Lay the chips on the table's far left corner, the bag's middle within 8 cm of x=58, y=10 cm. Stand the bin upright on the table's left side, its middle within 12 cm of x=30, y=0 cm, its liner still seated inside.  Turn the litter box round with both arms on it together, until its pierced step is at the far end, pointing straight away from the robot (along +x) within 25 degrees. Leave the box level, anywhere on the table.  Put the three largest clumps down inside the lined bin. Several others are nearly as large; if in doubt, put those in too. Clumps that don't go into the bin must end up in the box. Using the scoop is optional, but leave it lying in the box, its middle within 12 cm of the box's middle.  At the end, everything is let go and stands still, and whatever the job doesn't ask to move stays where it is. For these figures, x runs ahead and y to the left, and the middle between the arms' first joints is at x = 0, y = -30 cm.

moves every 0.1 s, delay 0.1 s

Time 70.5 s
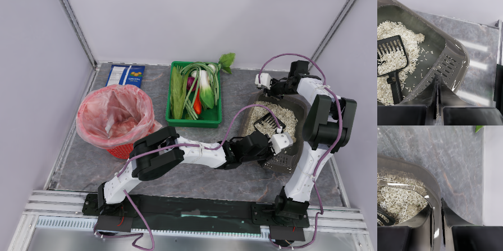C558 R589691413448571548518454587010 L586686335591533526528500404000

R504503503500502500500 L495519496
R507503503500504500500 L494513496
R516503504500509500500 L489513498499499502500
R523503504500513500500 L484513501499499503500
R538503503500521500500 L477513505498498504500
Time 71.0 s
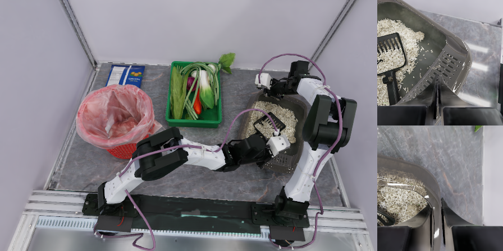C558 R590691413449571550519453586010 L586687335592530527528500404000

R551503502499528500500 L470513509498497505500
R562504498499534500500 L464513515497495507500
R568504495499538500500 L461513519497494507500
R570504490499540500500 L461513524497493508500
R570504485499541500500 L462513527497493507500
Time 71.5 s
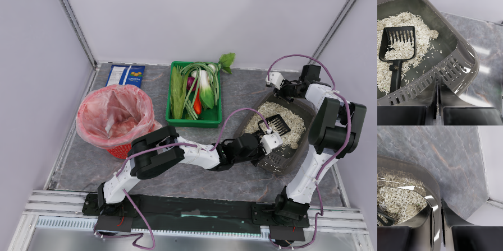C558 R608691411469571563546453575010 L579687339590529531532500405000

R568504478500542500500 L464513529497493507500
R566504473500542500500 L465512530497492507500
R562504466500543500500 L467512531497492507500
R559504462500543500500 L468511531497492507500
R554504457500543499500 L471511533496493508500
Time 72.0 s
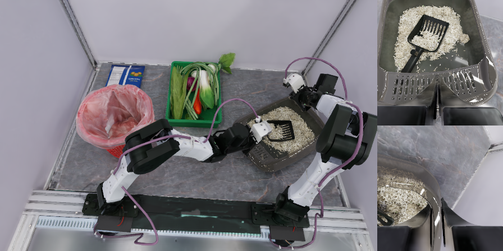C558 R626691400496572570572454551010 L573688350587530538540500408000

R551503453500544499500 L473511534496493508500
R545503448501544499500 L477510536496493508500
R542503445501545498500 L481510536496493507500
R535502441501545498500 L487510536497494506500
R530502440501545498500 L492511536497494505500
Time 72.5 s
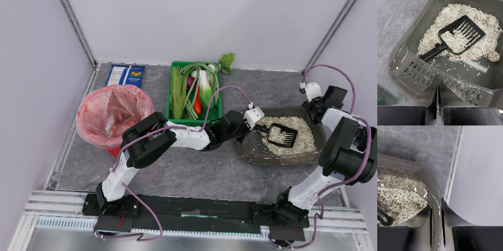C558 R639691379530573562589455510010 L568687366582534546549500413000

R523502438501545497500 L497512536497495505500
R517502437500545497500 L499511536497495505500
R509502436500545497500 L502511535497496505500
R503502436500545497500 L503511533497496505500
R495501438499544497500 L505511530497497504500
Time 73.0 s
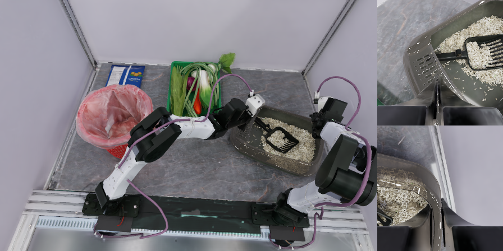C558 R640691356554573542584455469010 L571688380578535551555500416000

R489501441499542497500 L505511527497498505500
R482501446499540496500 L504511522497498505500
R479500448498538495500 L504511519497499505500
R477500451498536495500 L502511515497499505500
R476500453497535494500 L503511514497499504500
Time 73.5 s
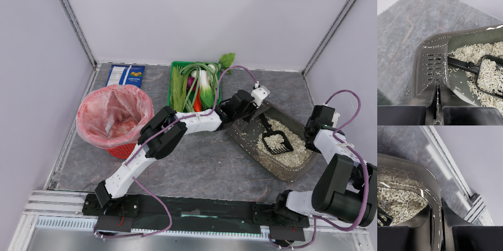C558 R630691339564575517566457439010 L577688388577536553557500418000

R477499455497533494500 L501511512497499504500
R476499458496532493500 L501511511497499504500
R474498462496530494500 L500511509497499504500
R472498465496528495500 L499511508497499504500
R474498469495525495500 L498511506498499504500
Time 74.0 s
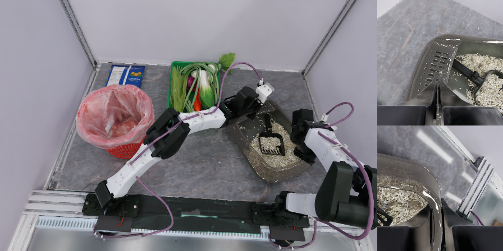C558 R618691328567574498546457422010 L580688391577536553557500418000

R475498471495524494500 L497510505498499503500
R479497475494520494500 L497510504498500503500
R481497479494518495500 L496510505498499503500
R488498484495514495500 L496511504498499504500
R492498488495511496500 L495511503497499504500
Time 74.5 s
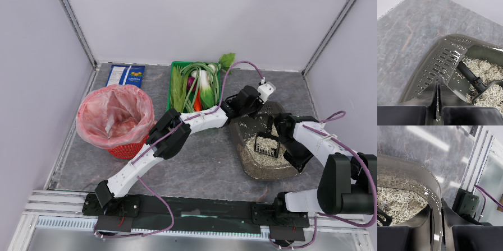C558 R607691321565574482526456414010 L582688392577536553557500418000

R497498491495507496500 L494511503497499504500
R500497494494505496500 L492511504498499503500
R502497498494503496540 L492508503498499503500
R503497500494501496540 L491504502498499503500
R502494502493500496540 L489490498498500503507
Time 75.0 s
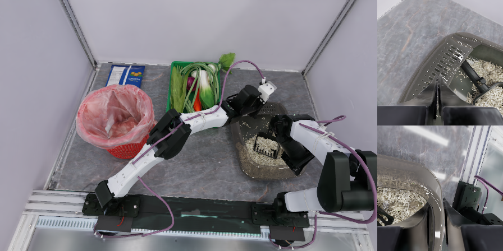C558 R605691321564574480519459411047 L582688392576537553557500418000

R501491502491498496521 L486476495498500503507
R497477504495498496517 L478463489498500503527
R492464504498497496508 L470451483498499503525
R493452507504498496500 L465442479500500501531
R496445509508498495500 L464435479502500498514
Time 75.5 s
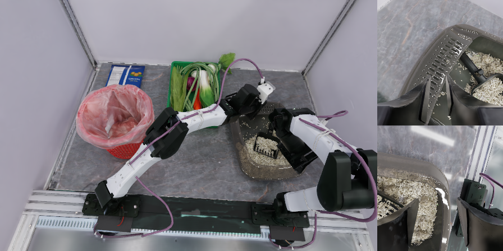C558 R603685326564576486519467408067 L577686389574543551557500418028

R502452507506499495500 L472444484503499497510
R505462504501499494500 L479460489502500497500
R508479498494498493500 L487476495
R508490495490498493500 L489489498
R509496493489497493500 L492490498
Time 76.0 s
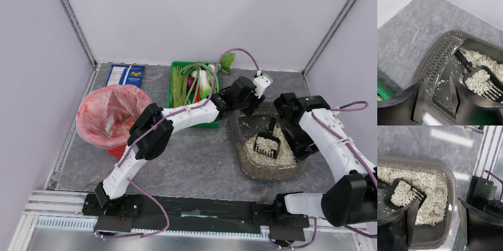C558 R600670332563578499517485403067 L570673385575541552557500418040

R508498494489497493500 L493486499
R508498495489497493500 L493486499
R508498495490497493500 L493486499
R508498496491497493500 L494485499
R507497497493497494500 L496483500
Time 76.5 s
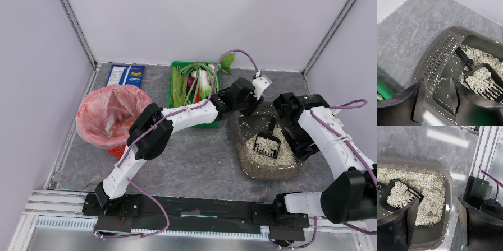C558 R601670331564577496517480403067 L569673384574542552557500418040

R505497498496498496500 L498486500
R503497499498498498500 L500494500
L501503499
L501508500
L501508500
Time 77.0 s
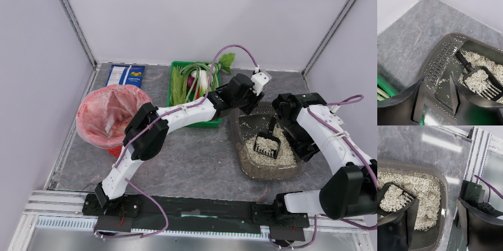C558 R603670330567573493518474405067 L568667385575539553558500418040

L501508500
L501507499
L501507500
L501507500
L501507500
L501507500
L501507500
L501507500
L501506500
L501506500
L500506500
L500503500
hold
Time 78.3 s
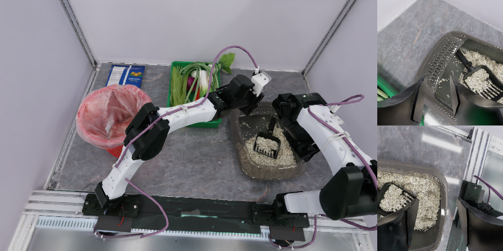C558 R603669330567574493518475405067 L568669385575540553557500418040

hold
hold
hold
hold
hold
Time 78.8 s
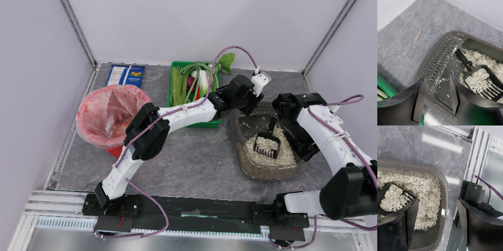C558 R603669330567574494518475405067 L568669385575540553557500418040

done
